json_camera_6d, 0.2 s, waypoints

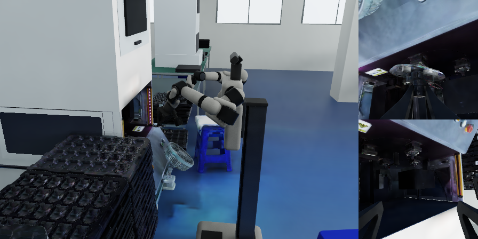R -30 -125 1985, -68 65 -33, 59 23 -77, 89. L -106 12 1702, -49 69 53, -58 19 -79, 13. Camera 782, 0 -94 -34
{"right": {"position": [-0.030, -0.125, 1.985], "rotation": [0.430, 0.721, 0.543, 0.591, 0.230, -0.773], "gripper": 0.089}, "left": {"position": [-0.106, 0.012, 1.702], "rotation": [0.645, 0.700, -0.305, -0.584, 0.195, -0.788], "gripper": 0.013}}

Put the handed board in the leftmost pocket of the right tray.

{"right": {"position": [-0.035, -0.101, 1.977], "rotation": [0.430, 0.717, 0.549, 0.605, 0.223, -0.764], "gripper": 0.089}, "left": {"position": [-0.098, 0.012, 1.741], "rotation": [0.572, 0.717, -0.399, -0.684, 0.148, -0.714], "gripper": 0.000}}
